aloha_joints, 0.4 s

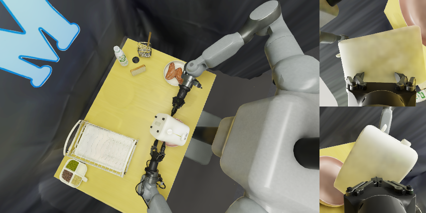R joints -12 24 -62 106 -8 38 -5, 321 7 203, 2 96 -27, 59 21 78, 0. L joints 40 -21 38 -85 87 -7 -72, 323 161 200, 13 -99 6, 51 2 -86, 80. Camera 364 87 953, 6 -14 -99, -91 -41 0
[0.694, -0.364, 0.668, -1.490, 1.523, -0.128, -1.259, 0.90, -0.209, 0.411, -1.076, 1.856, -0.141, 0.661, -0.091, 0.00]

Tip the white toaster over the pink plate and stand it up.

[0.741, -0.401, 0.586, -1.490, 1.635, 0.065, -1.333, 0.89, -0.248, 0.373, -1.045, 1.950, -0.376, 0.609, 0.064, 0.00]
